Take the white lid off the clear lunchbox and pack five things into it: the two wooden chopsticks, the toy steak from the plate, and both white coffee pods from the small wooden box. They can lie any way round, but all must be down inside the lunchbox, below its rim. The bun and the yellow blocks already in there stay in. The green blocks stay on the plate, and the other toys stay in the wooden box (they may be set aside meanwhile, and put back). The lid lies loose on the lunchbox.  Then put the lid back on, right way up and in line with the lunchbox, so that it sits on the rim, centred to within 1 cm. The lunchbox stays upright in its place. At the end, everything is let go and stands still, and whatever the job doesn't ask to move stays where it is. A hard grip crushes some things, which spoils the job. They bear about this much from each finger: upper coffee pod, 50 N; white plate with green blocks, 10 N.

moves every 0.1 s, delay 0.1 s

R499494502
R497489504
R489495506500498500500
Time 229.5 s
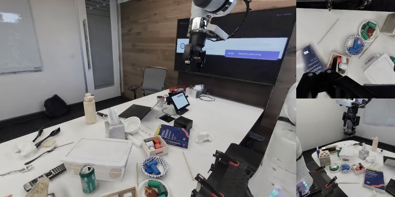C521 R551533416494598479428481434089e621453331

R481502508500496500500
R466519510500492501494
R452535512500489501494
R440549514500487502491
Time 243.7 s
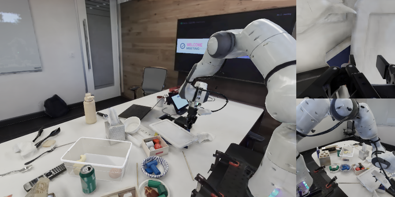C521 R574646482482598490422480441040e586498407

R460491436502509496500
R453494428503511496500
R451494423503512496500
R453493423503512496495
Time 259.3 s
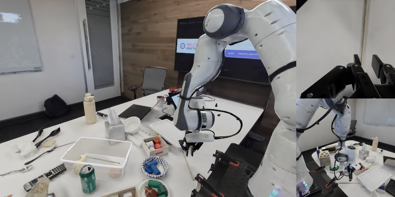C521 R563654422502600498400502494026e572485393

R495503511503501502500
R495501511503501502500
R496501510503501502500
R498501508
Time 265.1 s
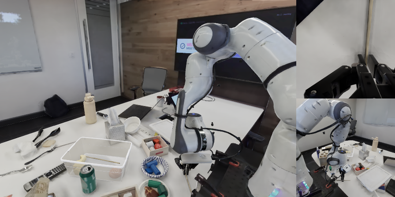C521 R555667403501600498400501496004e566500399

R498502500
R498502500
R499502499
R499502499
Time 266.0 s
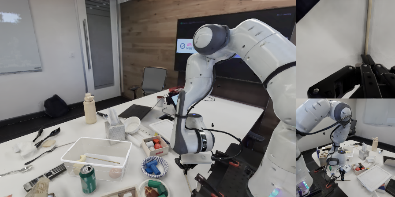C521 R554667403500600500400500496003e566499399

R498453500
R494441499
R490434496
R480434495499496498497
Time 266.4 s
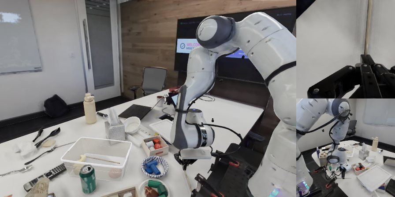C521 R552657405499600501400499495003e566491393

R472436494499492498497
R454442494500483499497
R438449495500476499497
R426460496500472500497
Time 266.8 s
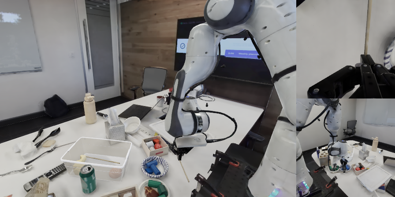C521 R541643406500600502402501481003e562478376

R418470499499470500497
R415478502499471500497
R416483506499471499497
R416485509500471498497
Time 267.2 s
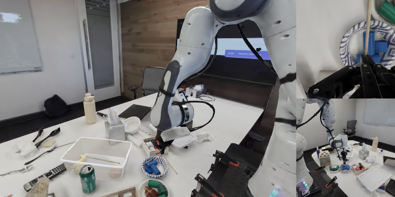C521 R515635406498600502412499452003e557475363

R415489510500470498497
R413491510500469498497
R412492509500468498497
R411492509500468498497
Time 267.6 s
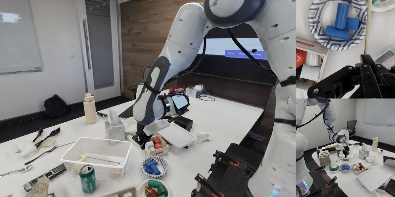C521 R490631409497600503430500429003e551479361

R409492508500468498497
R408492507500468498497
R407493507500467498497
R412499506500467498497
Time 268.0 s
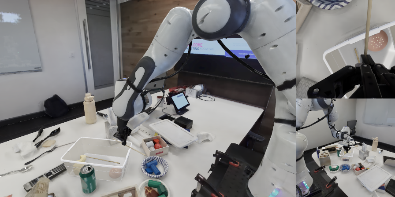C521 R465628411497600503455502411003e544488363

R416505506500468499497
R433512505499472499497
R448517505499476499497
R461522504499484499497
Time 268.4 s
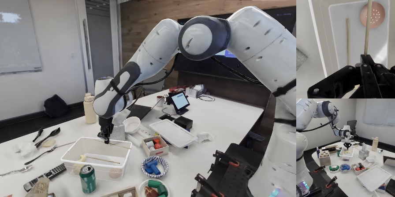C521 R446630413496600504480503402003e538501365

R466523502499490499497
R470533499498494499497
R472541497498495499497
R478550496499496499497
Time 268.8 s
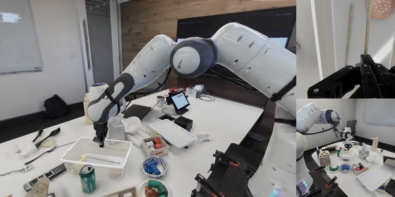C521 R439639415496600503486503401003e534514368

R482555496499496499497
R486556496499497499497
R486554496499497500497
R486542496
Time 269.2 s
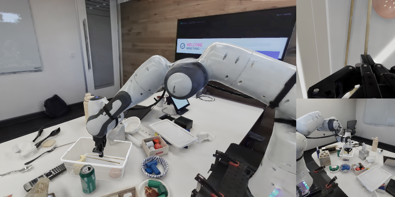C521 R438657415498600503487503401003e532530369

R486532496
R486515496
R486503495
R487496494
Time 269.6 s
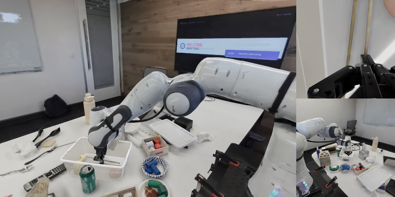C521 R437666415497600503487503401003e532541369

R491496493
R492496492499498499517
R493496492499498499517
R494496493499498499515
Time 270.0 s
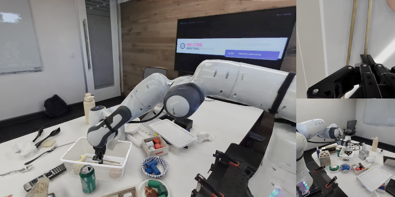C521 R436666415497600503487502401014e533543369

R496497495499498500506
R498498497
R500500498
hold
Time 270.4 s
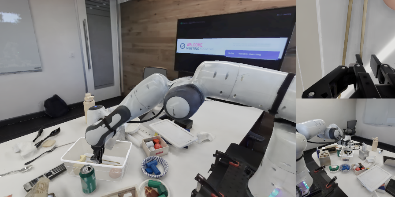C521 R435665414497600502489501401021e533544369

hold
hold
hold
hold
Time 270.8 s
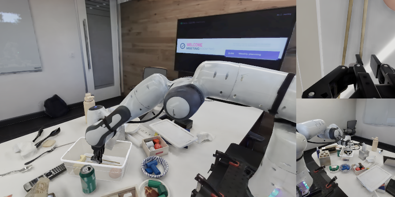C521 R435665414497600502489501401021e532542369

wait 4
R501490500
R500481500
R501463499
R502447499
R509435496
R517429492
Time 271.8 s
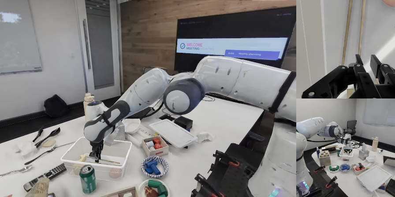C521 R433655414495600502489502401020e532534369

R532434485499505498500
R544440479499510498500
R563453470499521498508
R578463463499530498508
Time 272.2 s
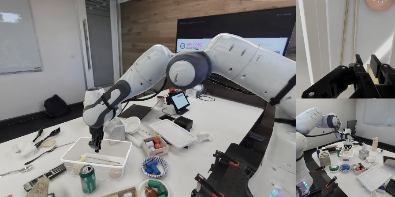C521 R438638412496600502483501401022e534514366

R591475457500534498511
R598481453500536499500
R600485452500536499509
R600485452499536500505
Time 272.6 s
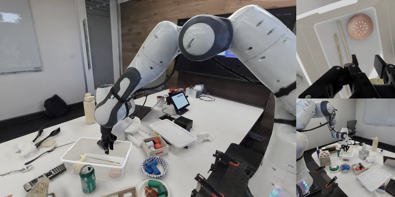C521 R460635401499600502452501412033e540494359

R599484453500535500509
R596483454500535501505
R594483454500535501508
R592483454500535501505
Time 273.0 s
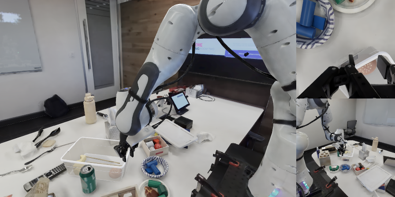C521 R485634389501600501426501433044e547480352

R588488456500536501509
R584493458500536501505
R569504466500531501506
R555513472501525502500
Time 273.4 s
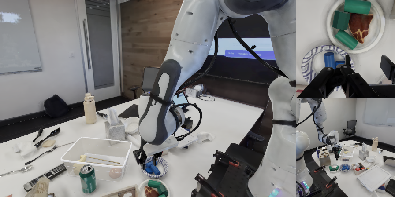C521 R510635377502600500408502461053e553473348

R538527481501517502500
R527539488501510502500
R516540496501506501500
R508538501500504501500
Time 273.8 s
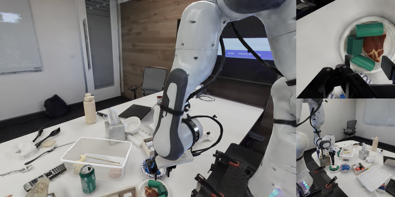C521 R520643371502600500404502472055e551476351

R501526503500503501500
R495514503
R493505503
R493500502
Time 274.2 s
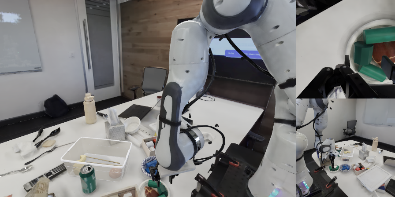C521 R522650371503600500403502474055e547482356

R495499502
R496499502
R498499502
R499500502
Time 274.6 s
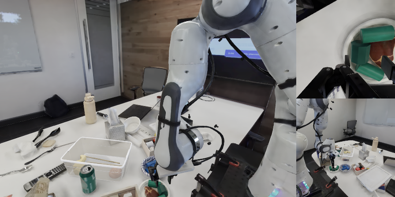C521 R520650371501600500403501474055e547482357

hold
hold
hold
hold
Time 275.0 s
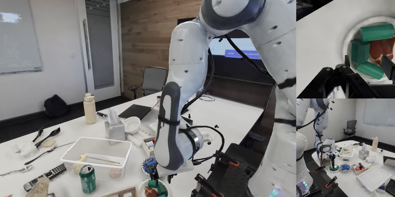C521 R520650371501600500403501474055e547482358

R500510500
R501520500
R501529501500501500500
R501535502
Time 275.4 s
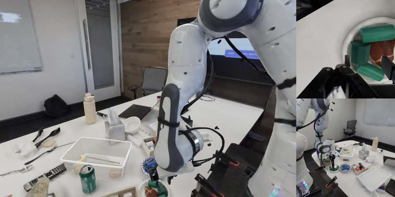C521 R521653371501600500403501474055e545485359

R500533502
R498530502
R497520501
R496511501
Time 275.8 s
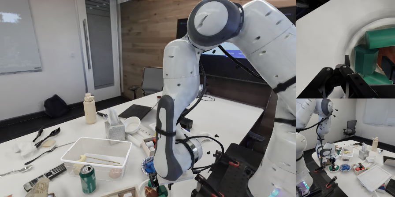C521 R522661371501600500403501476055e541493363

R496505500
R496501500
R497500500
hold
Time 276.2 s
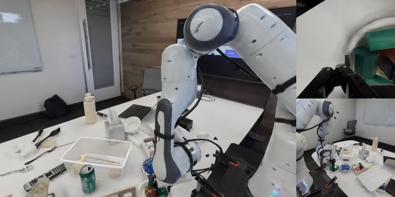C521 R521662372501600500403501476055e540495364

R499499500500499500460
R500499500500500500460
R500499501500500500460
R501499501500501500460
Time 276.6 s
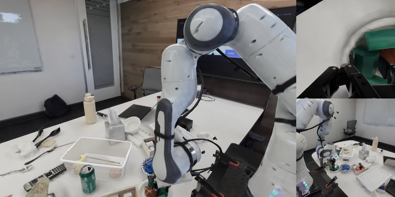C521 R520662371501600500403501475038e540495364

R501499501500501500463
R501499501500501500463
R501499500500501500463
hold
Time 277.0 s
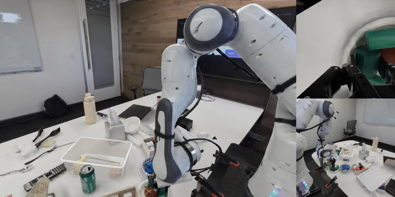C521 R520662372500600500403500475038e540495364

hold
hold
hold
hold
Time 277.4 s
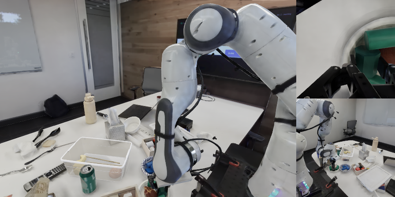C521 R521662372501600500403501475038e541494364

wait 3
R501491500
R501483500
R500470500
R500460499
R503454501
R506451502
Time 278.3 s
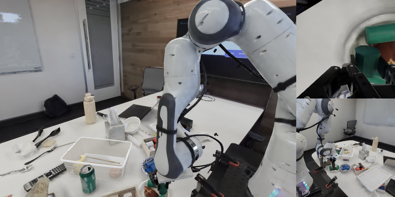C521 R521655373500600501403500475038e544488362

R516458509
R524465515
R537480525
R546493535
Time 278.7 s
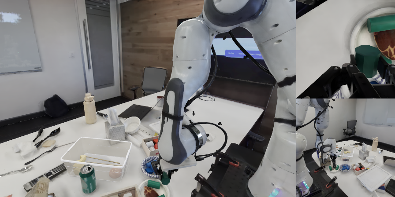C521 R526646378500600502403500477038e552480362

R544506536
R536516534
R522525523
R511533513
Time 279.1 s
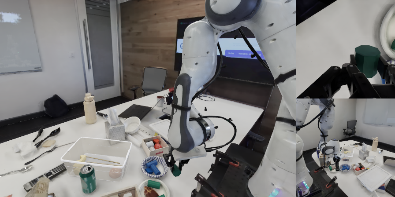C521 R540647389501600500402501478038e557480373

R501539504500497501490
R495543501500497501490
R491542500
R491539502
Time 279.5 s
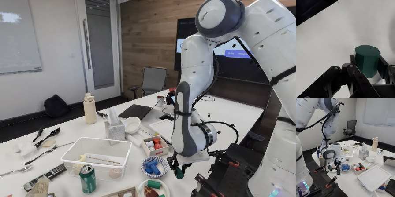C521 R542656389501600500403501477038e555488381

R491529503
R492519504
R492512504
R492507503
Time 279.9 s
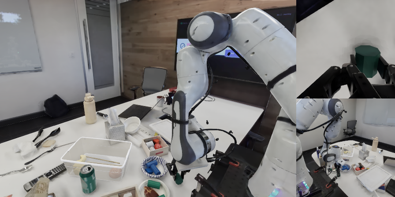C521 R542662389502600500403502477038e553494384

R492505503
R493505502
R495504502500498500517
R498504502500499500517
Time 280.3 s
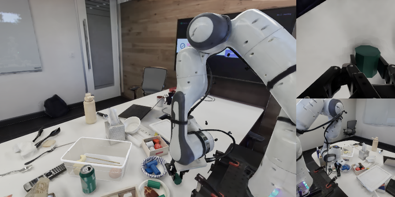C521 R540662390500600500403501476038e553495384

R499503501500500500517
R501501500500500500511
hold
hold
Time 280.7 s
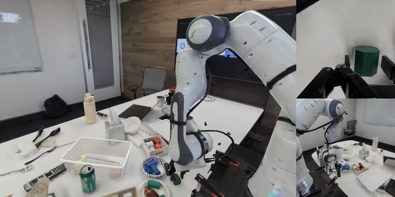C521 R540663390500600500403500475055e552496385

hold
hold
hold
hold
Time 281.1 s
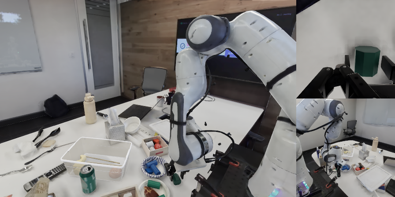C521 R540663390500600500403500475055e553496385

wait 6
R500491500
R500483500
R500466500
R500451499
R496443494
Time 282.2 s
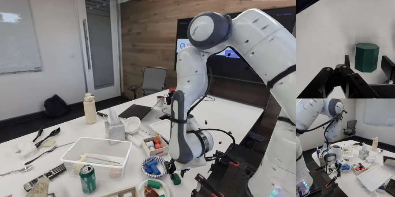C521 R540659391500600502403500476055e554491382

R492439490
R482449481499499499505
R474461475499498498505
R460479464499498498510
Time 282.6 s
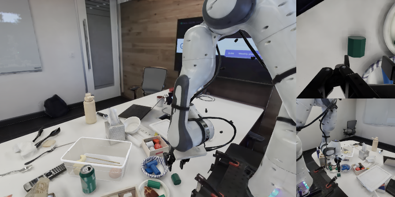C521 R535645389499600501404500474060e557479371

R449494457499499498506
R442505455499500499511
R438511457499500499506
R448522468499501499507
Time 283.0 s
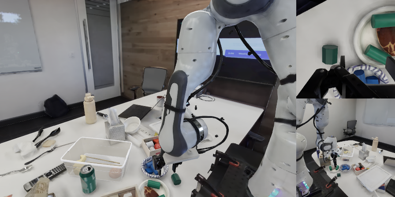C521 R520642375499600501405499470072e552477357

R458531477
R474535490499502498500
R486537498499502497500
R492528503500503497500
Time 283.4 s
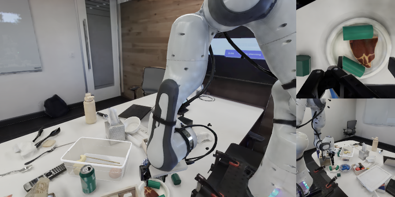C521 R511649368499600500405499469074e546482351

R494519504500503498500
R494511504
R494506502
R495504502
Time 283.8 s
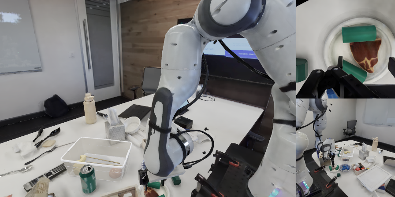C521 R511653368500600500405501469074e542486352

R495504501
R497504501
R498504500
R499503499
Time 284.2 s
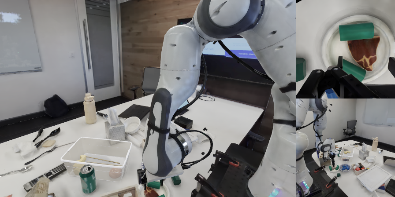C521 R509653369500600501404501471074e542486351

hold
hold
hold
hold
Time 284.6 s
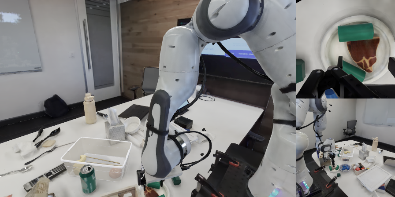C521 R509654369501600501404501471074e541487351

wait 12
R500506500
R498513500500501500500
R498524500
R497535500
R496537500
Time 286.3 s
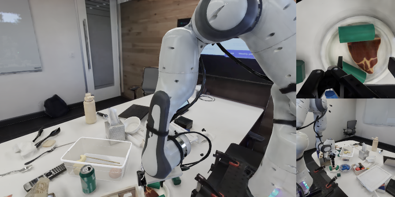C521 R510656368502600500404502471074e540490351

R495535501
R495530502
R494525502
R494518501
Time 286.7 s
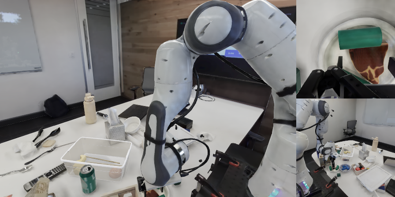C521 R510664369503600500404503471074e537495353

R494513501
R494509501
R495507501
R495507501
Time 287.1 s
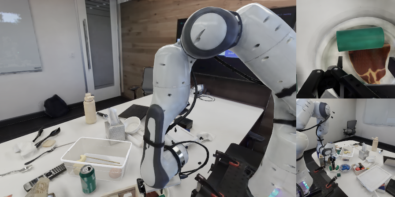C521 R509665369503600500404502472074e536498354

R497507500
R498507500500500501492
R499505501500500501492
R499503501500500501490
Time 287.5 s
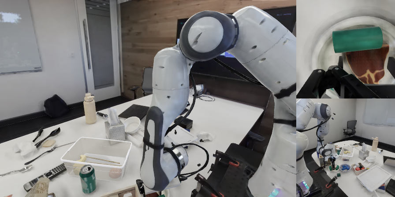C521 R509667369501600500404501472066e535499356

hold
R500499500500499500460
R500499500500499500460
R500499500500499500460
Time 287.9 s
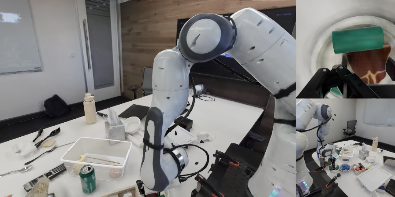C521 R509668369500600500404501473063e535500357

R500499500500499500460
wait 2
R496496502
R492493504
R490485505
R490476506
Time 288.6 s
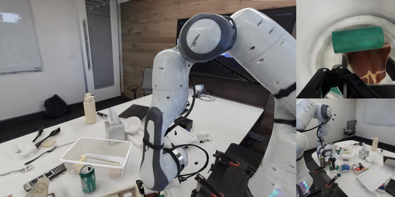C521 R507667369500600501404500473063e536499356

R495464504
R499453501
R502445498499498498490
R505441496499499497490
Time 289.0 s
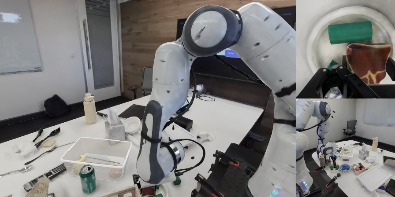C521 R503660372498600501404499472063e538494354

R503440496499499497490
R500441497
R493445500
R487449502499503498490
